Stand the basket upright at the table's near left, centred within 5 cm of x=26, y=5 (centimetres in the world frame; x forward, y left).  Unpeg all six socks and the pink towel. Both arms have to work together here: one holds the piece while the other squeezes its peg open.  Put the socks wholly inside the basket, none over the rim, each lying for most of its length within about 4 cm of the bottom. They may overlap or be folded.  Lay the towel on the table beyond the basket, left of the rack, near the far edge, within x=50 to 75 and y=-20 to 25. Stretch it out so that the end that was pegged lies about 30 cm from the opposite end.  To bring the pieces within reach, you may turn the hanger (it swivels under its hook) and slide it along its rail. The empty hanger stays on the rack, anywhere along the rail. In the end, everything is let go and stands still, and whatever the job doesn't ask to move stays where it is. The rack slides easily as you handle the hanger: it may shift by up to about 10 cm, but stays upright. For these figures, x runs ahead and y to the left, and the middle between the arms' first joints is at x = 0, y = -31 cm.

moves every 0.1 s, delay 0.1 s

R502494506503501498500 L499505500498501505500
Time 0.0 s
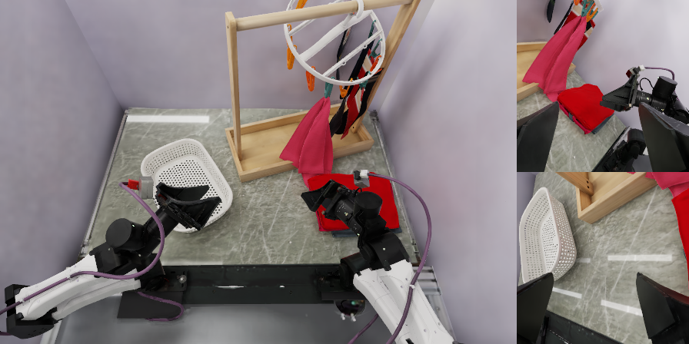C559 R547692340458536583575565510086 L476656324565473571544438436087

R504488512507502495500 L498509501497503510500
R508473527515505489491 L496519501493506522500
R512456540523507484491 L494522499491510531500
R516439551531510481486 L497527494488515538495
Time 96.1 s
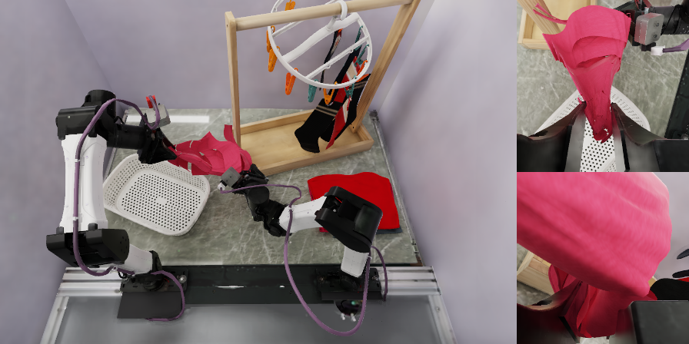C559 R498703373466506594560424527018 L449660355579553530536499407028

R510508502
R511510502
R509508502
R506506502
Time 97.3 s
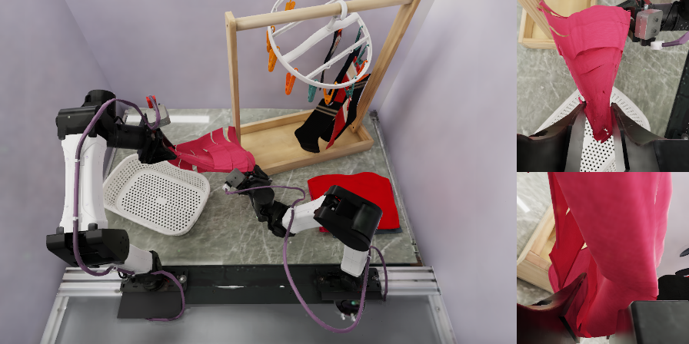C559 R501706374465506594560425527018 L449660355579553530536499407028

hold
hold
hold
hold
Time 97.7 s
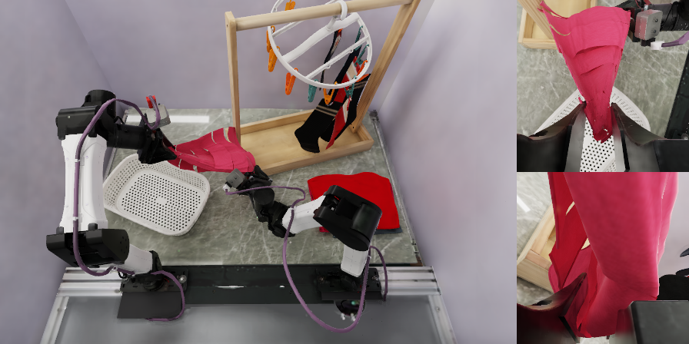C559 R501706374465506594560425527018 L449660355579553530536499407028

R499499500499500502500 L501496500500500499490
R496499499499500504500 L502492500500500498490
R492498498498500507500 L504485501501500496490
R488497497497500510500 L505481502501500494490
R483496496495501513500 L507476502501500492490
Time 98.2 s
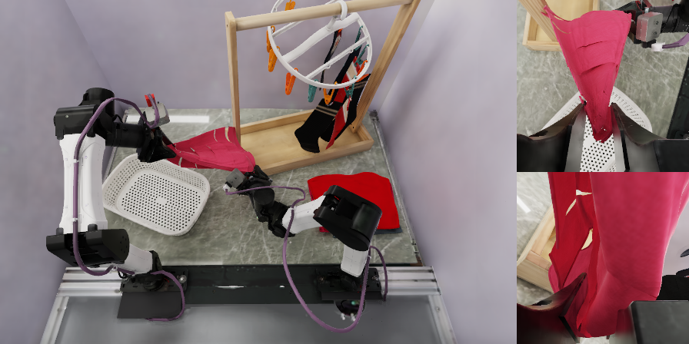C559 R501706373465506593561425528018 L449658356579552531536501407028

R481495497494502515500 L508472502501500490490
R477493496494502516500 L509468501501500489490
R476492494494502517500 L511467501500500487490
R474490494494501517500 L511467500499501486490
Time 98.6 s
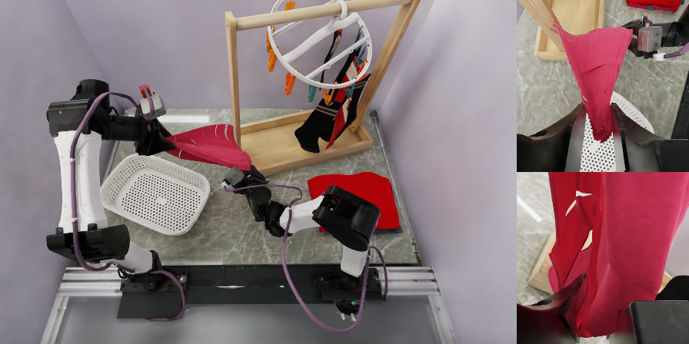C559 R497705373464505593569434530018 L450650358581548534537505407027

R474489493494501517500 L511468500499501485490
R474487494494501516500 L511470499498501485490
R474488493494501515500 L511472498498501486490
R477488494495501513500 L511475498498502487490
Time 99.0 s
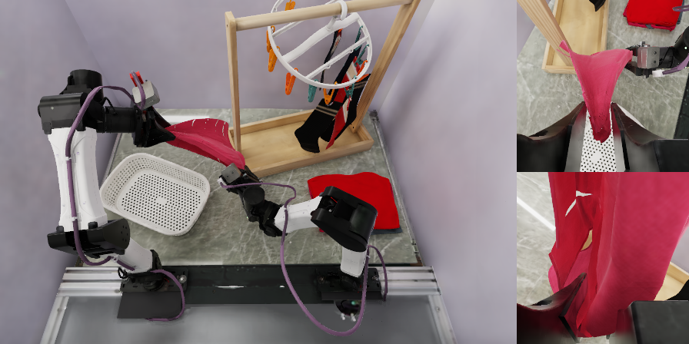C559 R491703371464504593577445532018 L451642359584541536538505408027

R480489495495501511500 L511478498498502488490
R486491497496501508500 L509485498497503489490
R490493498497502505500 L508490497496503491490
R492494498498502503500 L507492496497503492490
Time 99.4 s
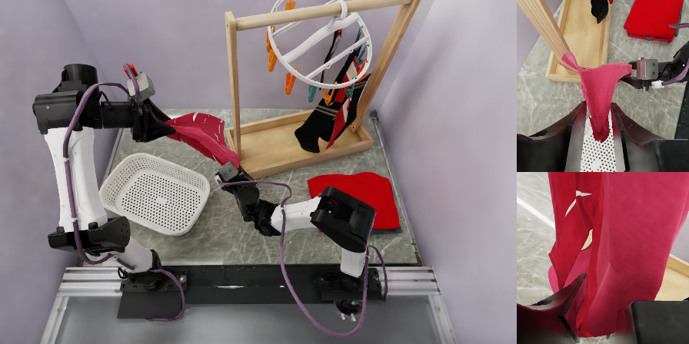C559 R487701370463504593581453534018 L452637359585536538539504408027

R493495498498501502500 L507494496496503493490
R492495498 L507494495497503493490
R493495498 L507494495497503493490
R494495499 L506495495497503494490
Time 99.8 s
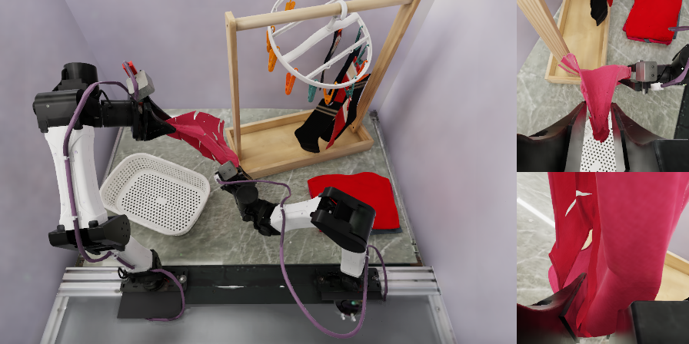C559 R486701370464504593582454534018 L453637360586535537538503408027

R497497499 L505497496497502495490
L503498497498501497490
L501500497
L500501498
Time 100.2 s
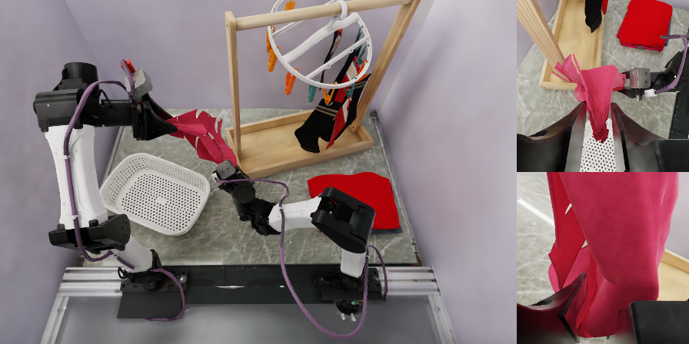C559 R485700370464505593583455534018 L454635359588532535537500407027

hold
hold
hold
hold
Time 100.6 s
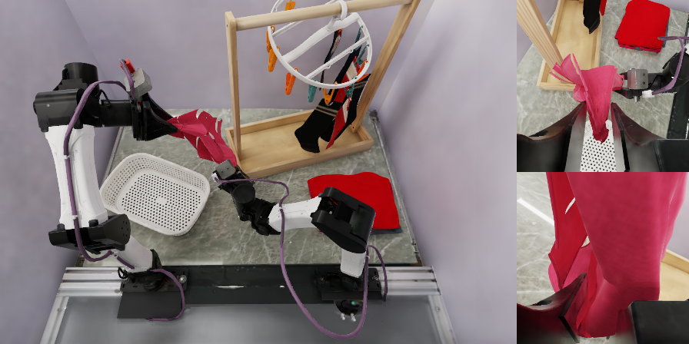C559 R485700370464505593583455534018 L454635359589531534536499407027

hold
hold
hold
hold
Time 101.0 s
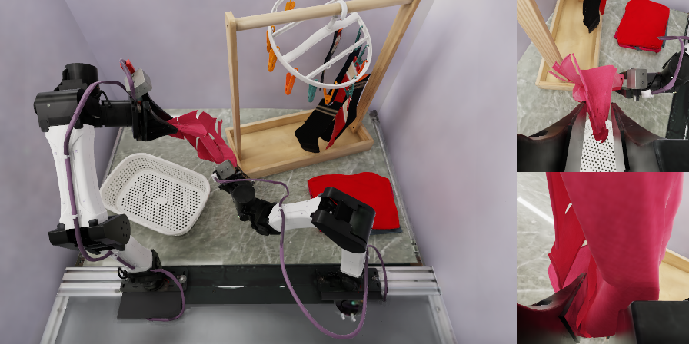C559 R485700370465505593583455534018 L454636359589531534537498407027

hold
hold
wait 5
R500500500501500501540
R500500500501500501540
